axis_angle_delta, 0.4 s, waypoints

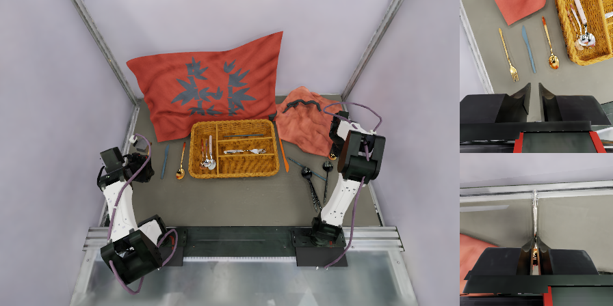R 356 -482 19, -5 -60 -80, -100 6 2, 5. L 235 354 137, 67 -19 -71, -26 -97 1, 19. Camera -165 -2 963, 50 4 -86, 0 -100 -4

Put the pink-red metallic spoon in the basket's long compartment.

right position: 0.0 1.2 9.4; rotation: -0.68 -0.18 -0.71 0.3; gripper: 0.0
left rotation: -0.32 0.63 -0.71 0.2; gripper: 1.8
